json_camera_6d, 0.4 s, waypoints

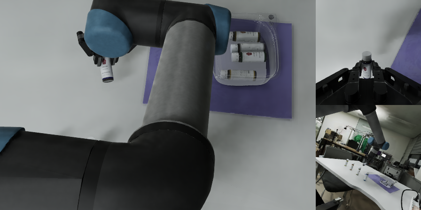R -108 -99 1079, -21 49 84, 95 -11 30, 22. Camera 1007, 0 -48 -88
{"arm": {"position": [-0.108, -0.099, 1.079], "rotation": [-0.237, -0.863, 0.446, 0.949, -0.107, 0.297], "gripper": 0.022}}

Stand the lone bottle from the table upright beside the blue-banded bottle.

{"arm": {"position": [0.026, -0.050, 1.031], "rotation": [-0.441, -0.890, -0.115, 0.719, -0.427, 0.548], "gripper": 0.000}}
